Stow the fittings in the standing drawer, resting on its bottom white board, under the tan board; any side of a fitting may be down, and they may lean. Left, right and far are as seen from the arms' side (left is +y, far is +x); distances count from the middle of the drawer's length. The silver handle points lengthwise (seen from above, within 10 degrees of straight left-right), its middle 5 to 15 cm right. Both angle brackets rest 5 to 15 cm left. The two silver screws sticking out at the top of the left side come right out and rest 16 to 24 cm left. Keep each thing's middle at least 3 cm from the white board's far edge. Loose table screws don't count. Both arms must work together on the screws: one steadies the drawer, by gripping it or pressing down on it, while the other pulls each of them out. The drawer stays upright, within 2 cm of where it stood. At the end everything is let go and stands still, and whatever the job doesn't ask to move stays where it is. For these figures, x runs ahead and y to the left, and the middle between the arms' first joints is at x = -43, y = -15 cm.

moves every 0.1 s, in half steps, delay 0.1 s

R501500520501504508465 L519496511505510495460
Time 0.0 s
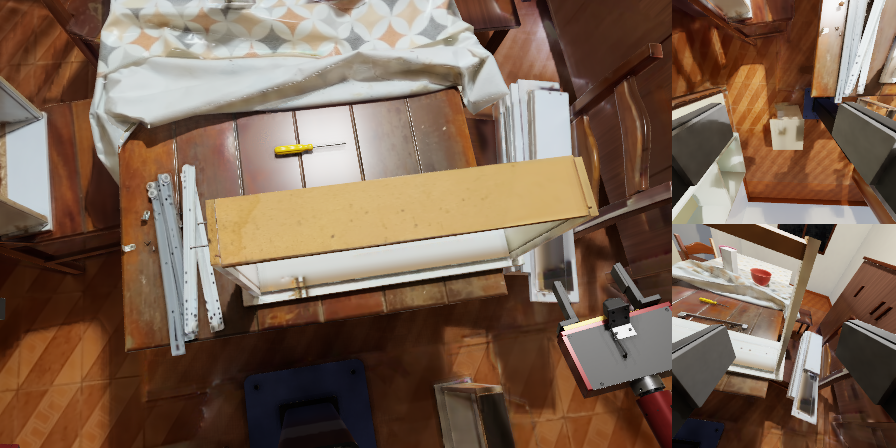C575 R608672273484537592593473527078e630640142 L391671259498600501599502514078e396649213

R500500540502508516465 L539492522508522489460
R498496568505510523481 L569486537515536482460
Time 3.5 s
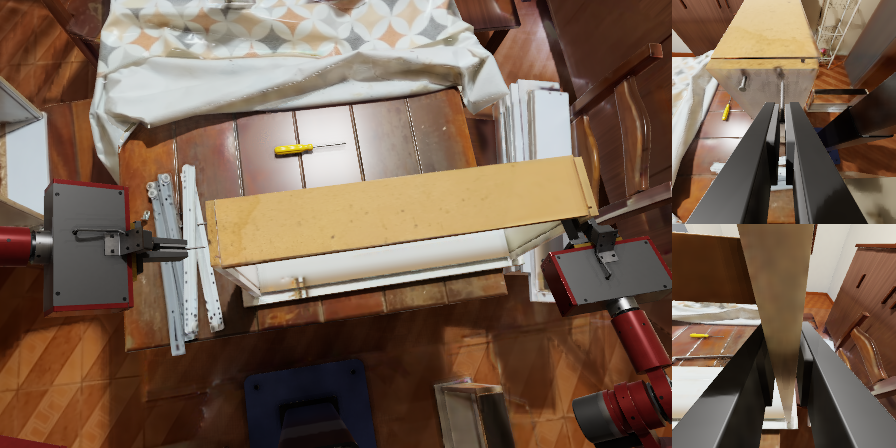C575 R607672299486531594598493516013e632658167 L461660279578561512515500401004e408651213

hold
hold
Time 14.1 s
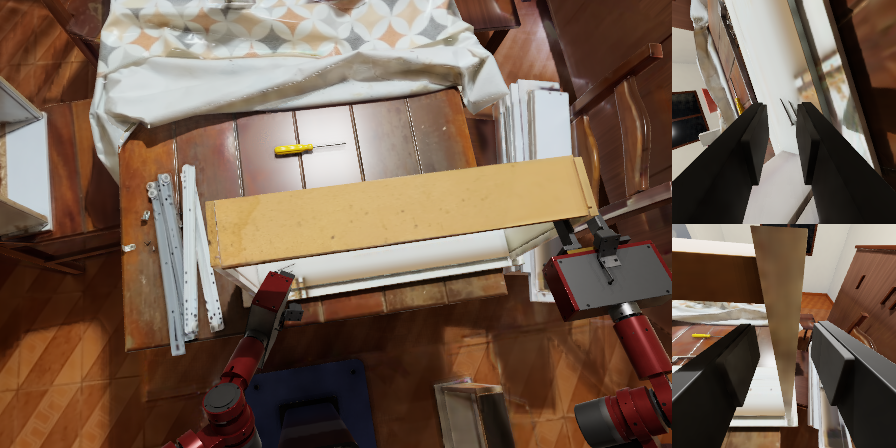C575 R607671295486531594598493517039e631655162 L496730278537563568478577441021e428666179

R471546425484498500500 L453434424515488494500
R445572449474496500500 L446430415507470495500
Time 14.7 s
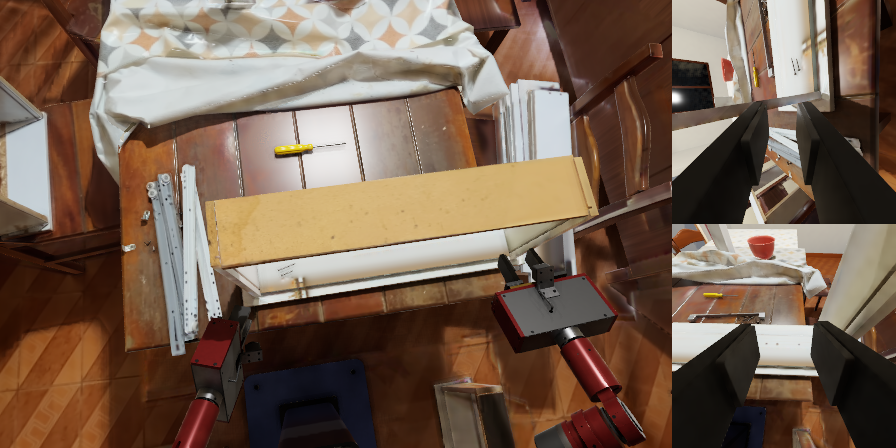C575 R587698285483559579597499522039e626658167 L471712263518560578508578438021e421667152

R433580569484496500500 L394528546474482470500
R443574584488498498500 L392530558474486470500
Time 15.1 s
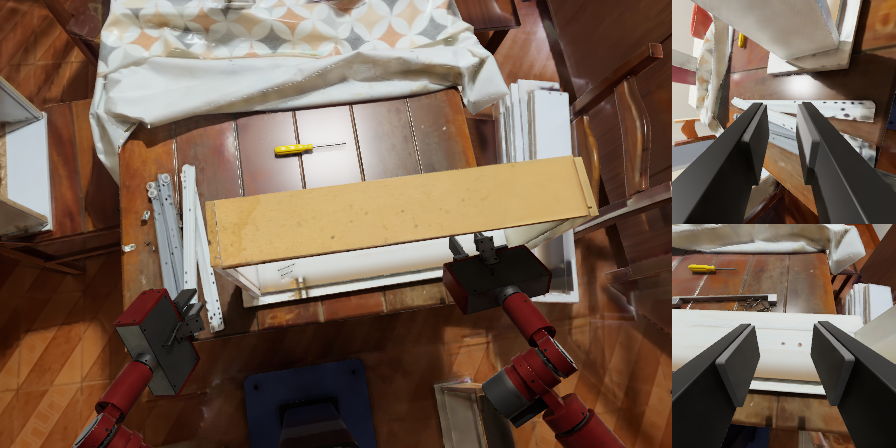C575 R576714299482567572597500524039e618665187 L452720271525570567532559426021e405667162

R455564598494498497500 L389532564474488472500
R456560588494500499500 L387532566474488472500
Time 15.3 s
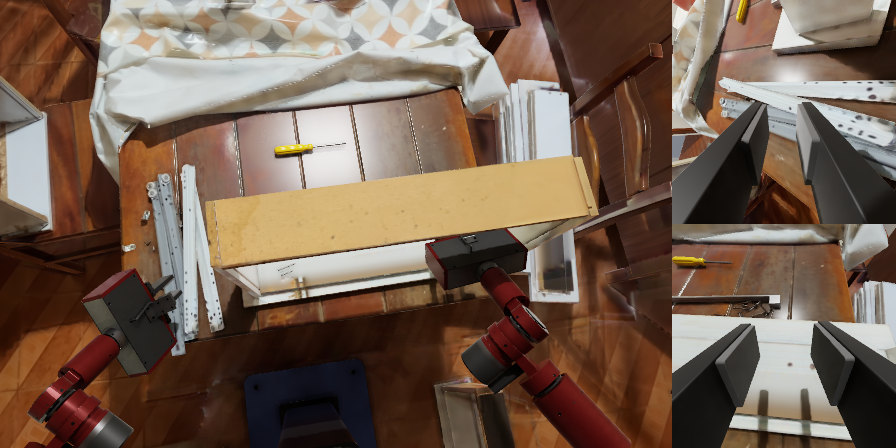C575 R569725311482570570597500525039e612665201 L438725279533574558545542421021e390663175

R461552581494500499500 L385534565474486472500
R471536558 L392528560477488476500
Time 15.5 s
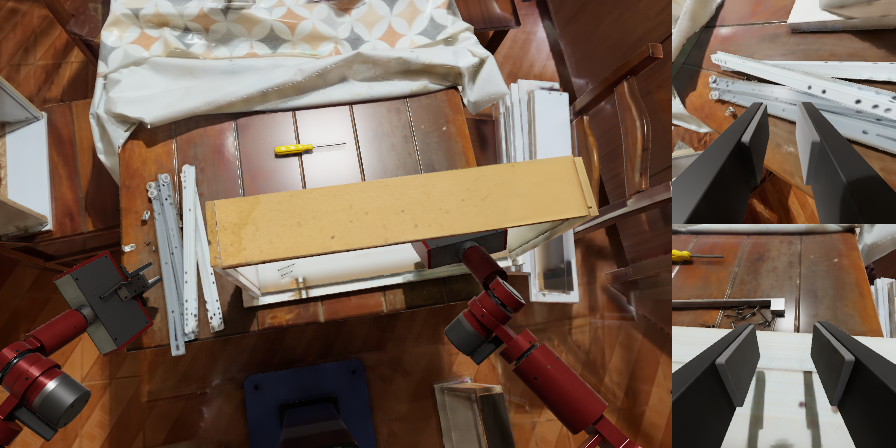C575 R566730318482571568597500525039e608664209 L430728283538576553552530420021e382658183

R482520540498500498500 L409524551481490481500
R491510517 L442510536489494490500
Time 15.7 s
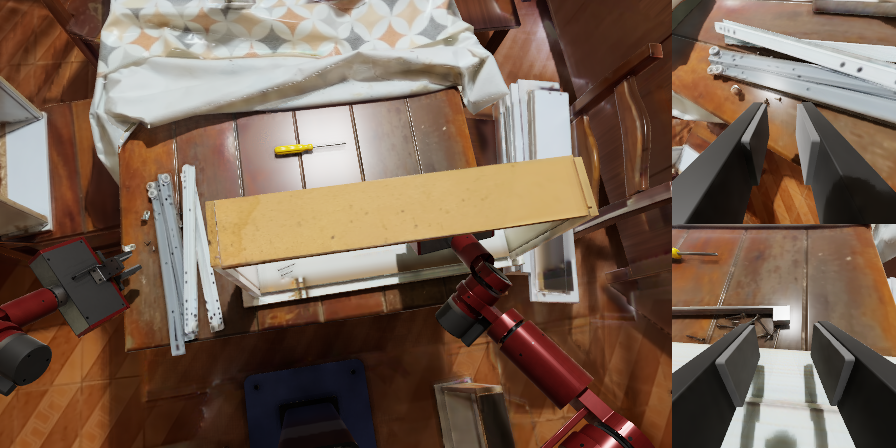C575 R564733323482572567597500525039e605663216 L420732288544576548557517420021e374651194

R497498506 L464500527495496495500
L469508519493496491500
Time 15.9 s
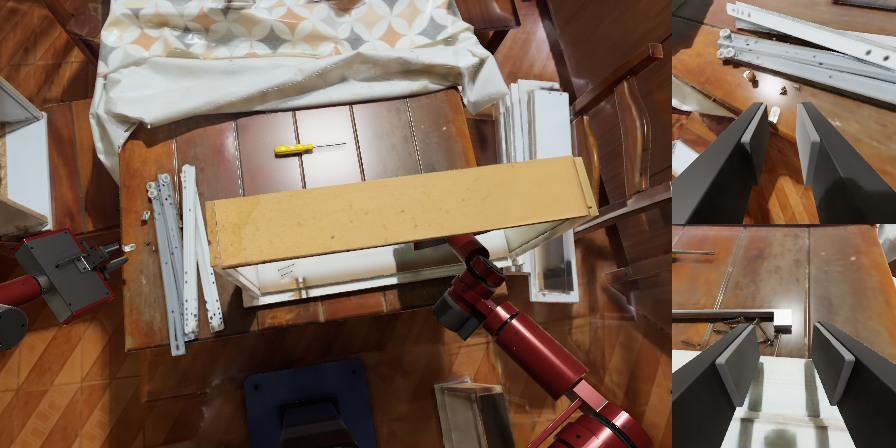C575 R563734325483572567597500525039e603662218 L414733292545577546559513420021e373647200

L481504515497496493500
L497498508
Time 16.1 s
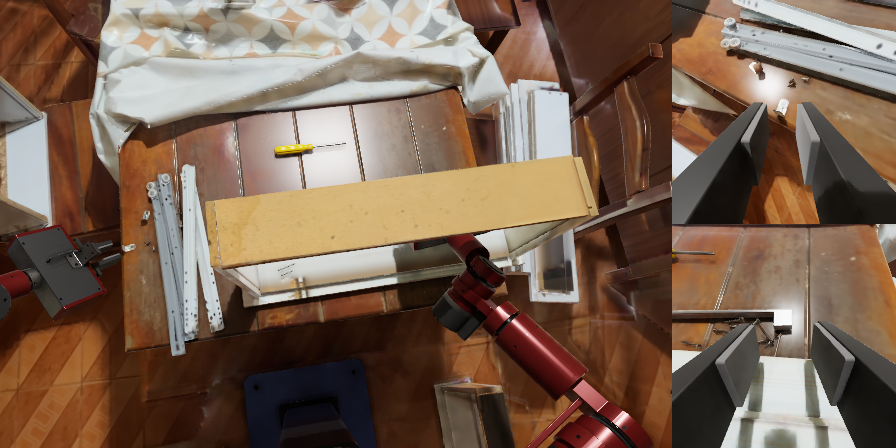C575 R563734325483572567597500525039e603662218 L411734293547576545560509421021e374646203

hold
hold
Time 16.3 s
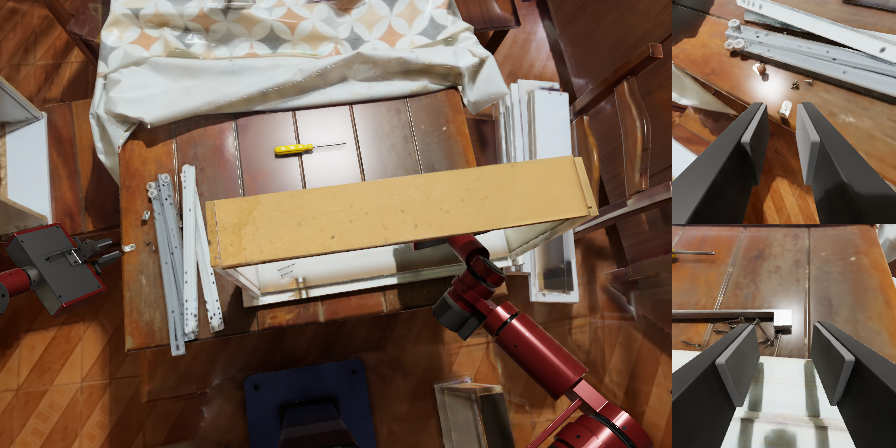C575 R563734325483572567597500525039e603662219 L411734294547576545561509421021e374646204

hold
R496512516 L507512507
R489524531 L512522514
R486524536 L518522517
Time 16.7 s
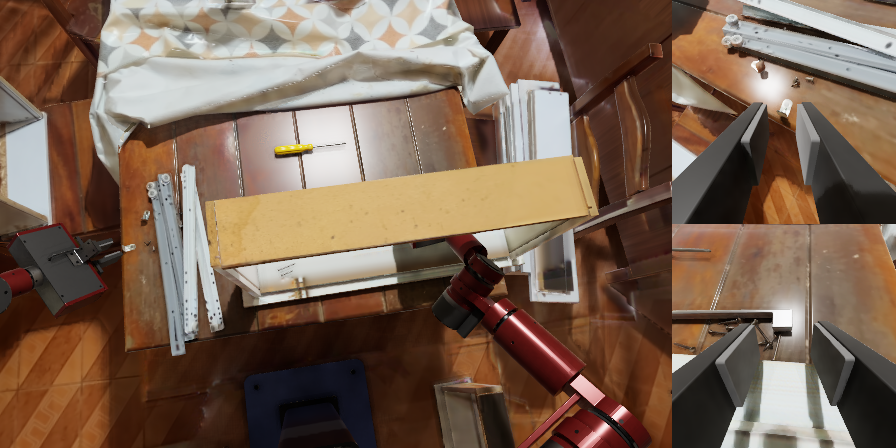C575 R562736327483572567597500525039e602660222 L412736294547576545561509421021e376646205

R488526537 L518520515
R492520527 L514514512
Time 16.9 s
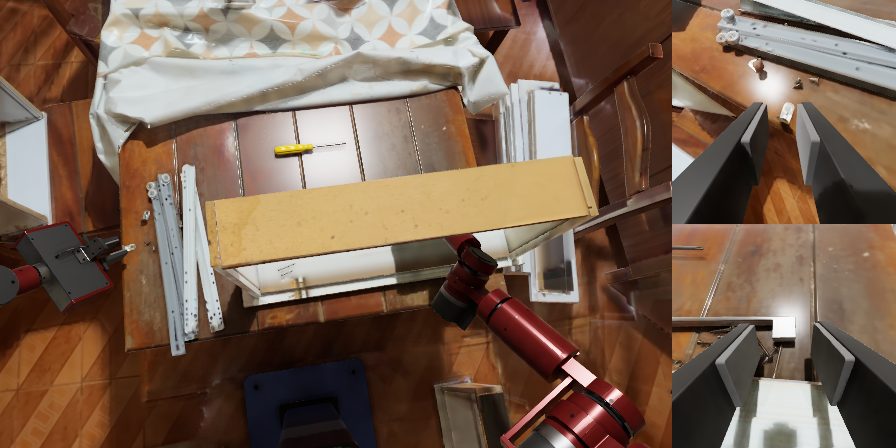C575 R561739331482572567597500525039e599658227 L413739296547576545561509421021e380647208

R495512519 L511510510
R498506510500498500462 L507506507500500500479
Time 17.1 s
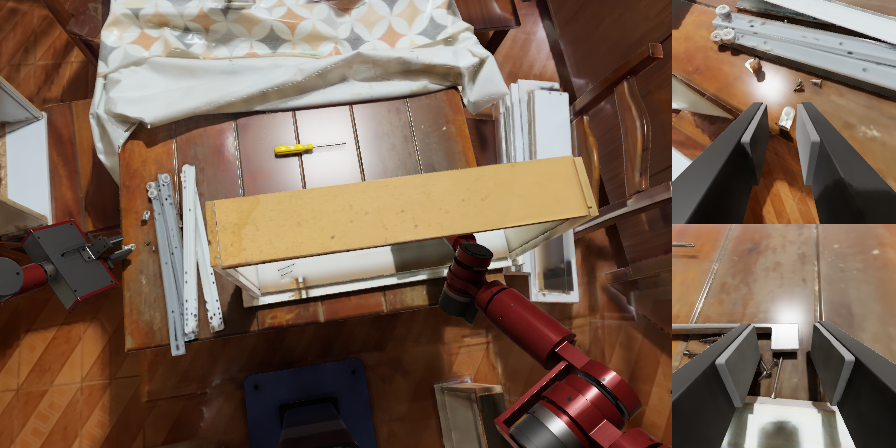C575 R560741333483572567597500525039e597655232 L414740297547576545561509421021e383646210

R501500504500498500462 L505500505500500500479
R500500500500500500479 L502498502500500500491
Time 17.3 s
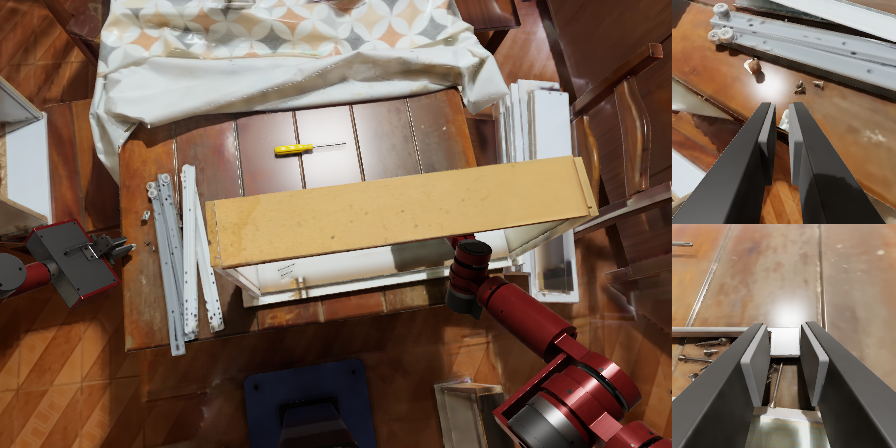C575 R560741334482572567597500526022e596654234 L415741298547576545561509421009e385646212

R500500500500502500480 L500500500500500500491
R500500500500500500479 L500500500500502500491
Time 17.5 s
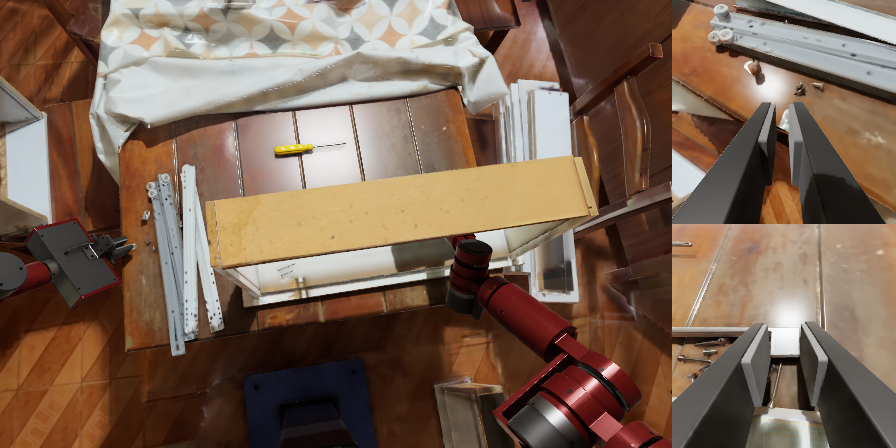C575 R560741334482572567597500525022e596654234 L415741298547576545561509421009e385646212

hold
hold
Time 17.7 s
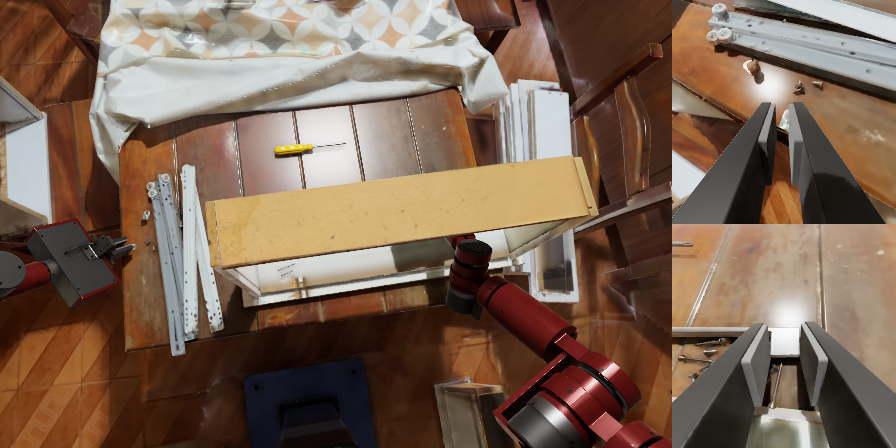C575 R560741334482572567597500526022e596654234 L415741298547576544560509421009e385646212

hold
hold
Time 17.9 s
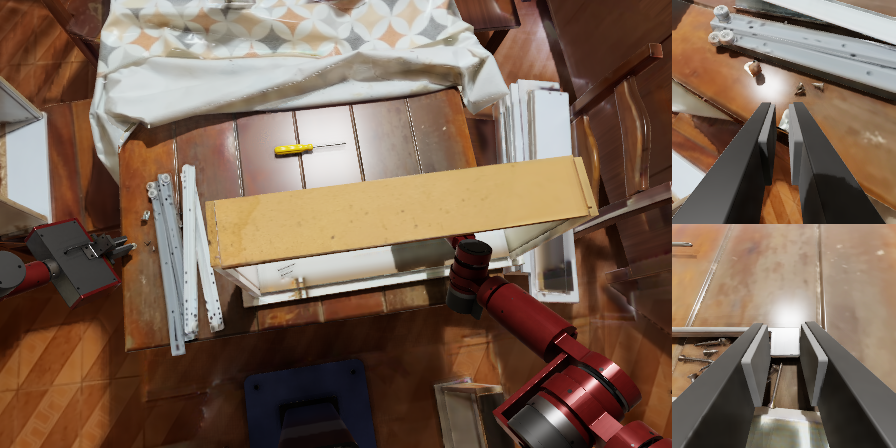C575 R560741334482572567597500526022e596654234 L415741298547576545561509421009e385646212

hold
hold
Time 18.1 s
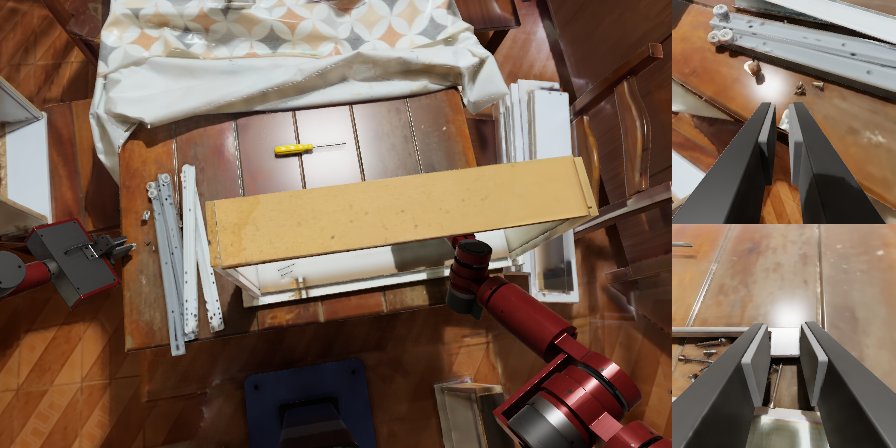C575 R560741334482572567597500526022e596654234 L415741298547576544560509421009e385646212

hold
R503484496502500500490 L499484494
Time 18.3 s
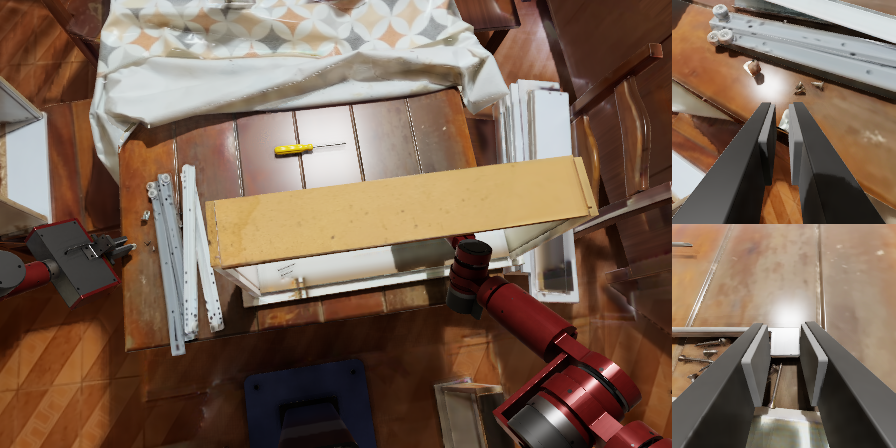C575 R560741334482572567597500526022e597654233 L415741298547576544560509421009e384646211

R503468490506500501490 L500468486
R502470486506500503490 L495474479
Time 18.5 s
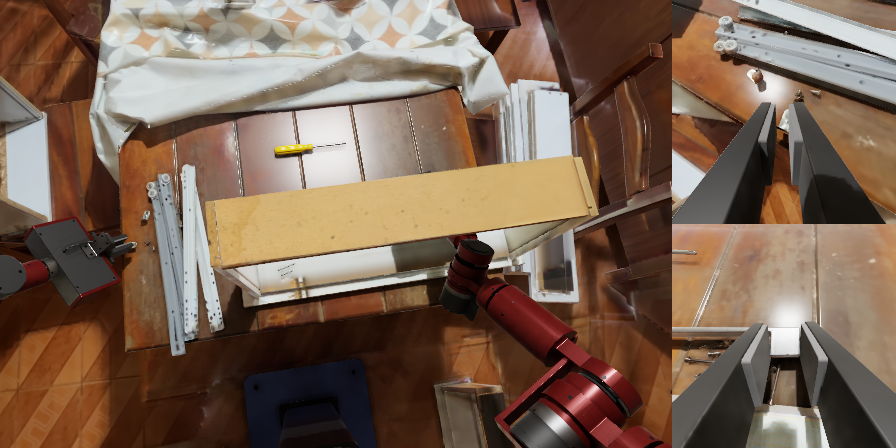C575 R560738334482571568597500526022e598656231 L416737298547576545561509421009e382646210

R504472488504500503490 L495476481
R503484492 L496488489
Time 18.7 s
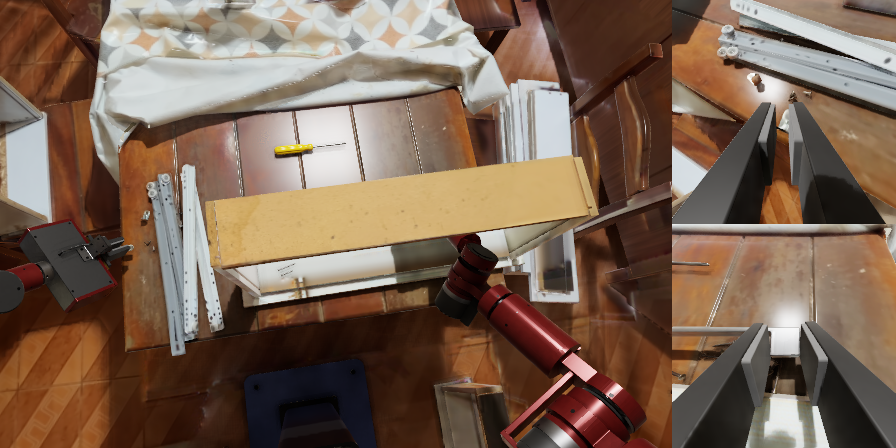C575 R561735332481569570597500526022e600658227 L416734296547576545561509421009e377646206

L497500495
hold
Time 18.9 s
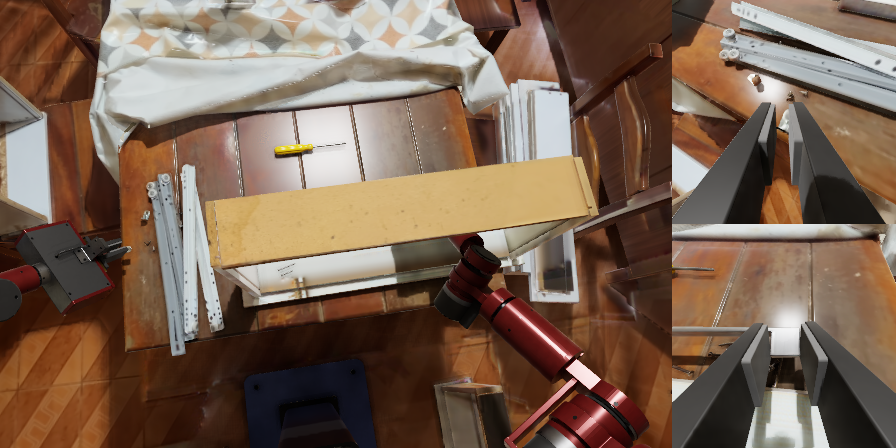C575 R561734332481569570597500526022e601659225 L415733295547576545560509421009e375646205

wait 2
R502492484504502501490
R507486469508504501490
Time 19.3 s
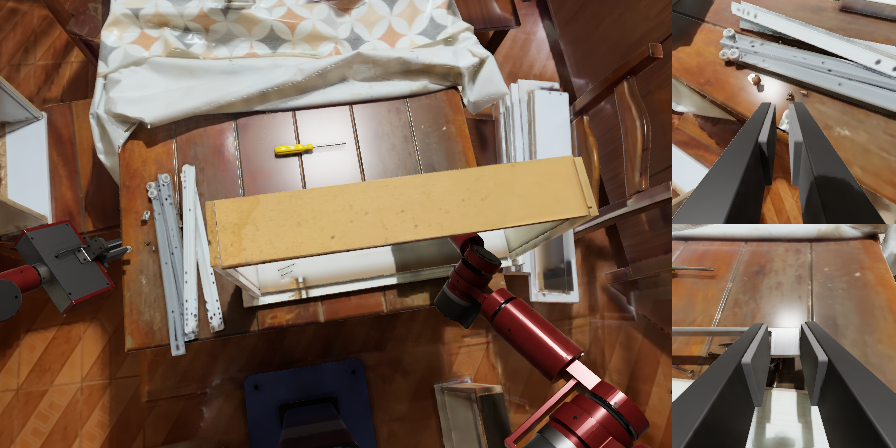C575 R561733331481568570597500526022e601660224 L415733295547576545560509421009e375646205

R521484441510506502490
R530478422512508504490
